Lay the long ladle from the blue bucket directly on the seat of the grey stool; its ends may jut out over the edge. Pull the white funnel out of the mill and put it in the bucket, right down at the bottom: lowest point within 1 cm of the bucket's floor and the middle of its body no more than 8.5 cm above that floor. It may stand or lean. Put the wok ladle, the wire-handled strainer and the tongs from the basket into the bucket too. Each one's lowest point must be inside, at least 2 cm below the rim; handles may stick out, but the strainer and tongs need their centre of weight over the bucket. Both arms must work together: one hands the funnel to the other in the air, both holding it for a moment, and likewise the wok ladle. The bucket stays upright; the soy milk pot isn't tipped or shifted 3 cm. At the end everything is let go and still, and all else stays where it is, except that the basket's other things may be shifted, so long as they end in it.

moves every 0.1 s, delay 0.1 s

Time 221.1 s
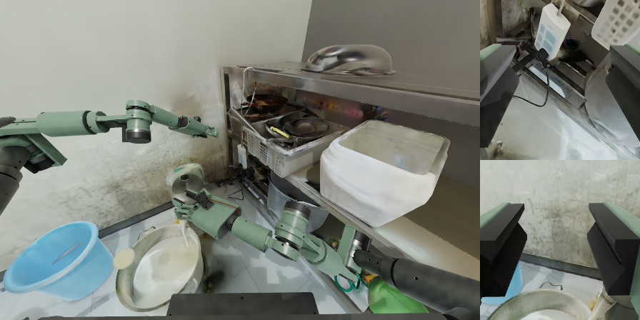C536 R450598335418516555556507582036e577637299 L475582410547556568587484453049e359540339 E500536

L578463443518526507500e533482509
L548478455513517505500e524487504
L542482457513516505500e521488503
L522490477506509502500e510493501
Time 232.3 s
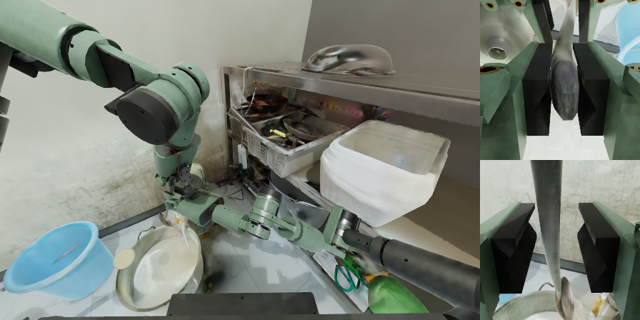C535 R437598345419520555557508582024e569623310 L445581340459584535434499425011e409483320 E500536

R498500501500500499475
R499500500500500499475
R500499499500500500485
R500501500500500500490
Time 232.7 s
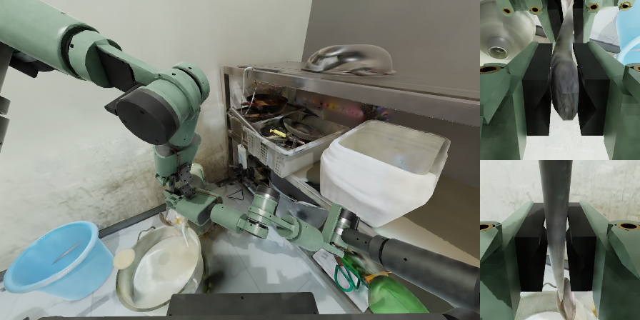C535 R436598345419521555557508582010e568623311 L445581340459584535434499425011e409483320 E500536

R500501500500500500490
R500500500500500500490
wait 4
L500500500500500500516
L500500500500500500516
L500500500500500500514
L500500500500500500505
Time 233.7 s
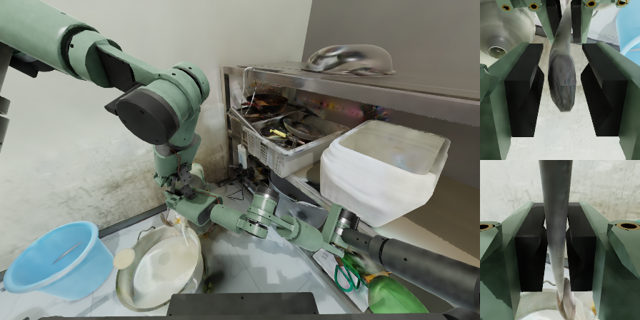C535 R436599345419522555557508582010e568623311 L445581340459584535434499425025e409482320 E500536

hold
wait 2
L506489495500500500509
L511477490500500500509
L516468487500500500519
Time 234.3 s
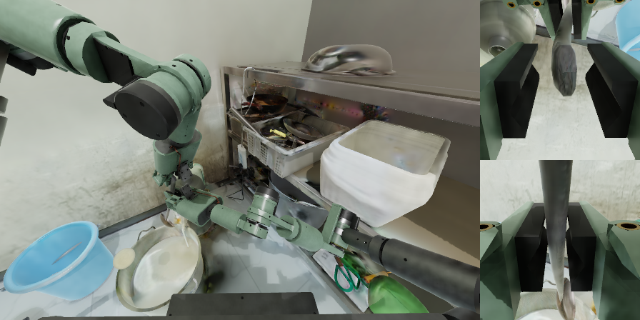C535 R436599345419522555557508582010e569623311 L447576338459584535434499424032e411480317 E500536

L519463485500500500514
L515469487500500500516
L511476490500500500509
L506488495500500500506
